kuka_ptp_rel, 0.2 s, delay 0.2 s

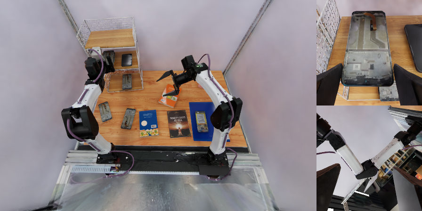R joints 22 113 112 -62 -57 78, 340 2 300, -6 87 -49, -68 -39 -61, 83. L joints 8 97 77 12 2 1, 537 374 297, 99 10 -14, 10 -99 0, 76. Camera -114 11 864, 51 2 -86, 2 -100 -1

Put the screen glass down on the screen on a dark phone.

R: GRIP(84.0)
L: PTP_REL {A1 -0.07, A2 0.15, A3 -0.04, A4 0.00, A5 -0.07, A6 -0.01}
L: GRIP(61.7)
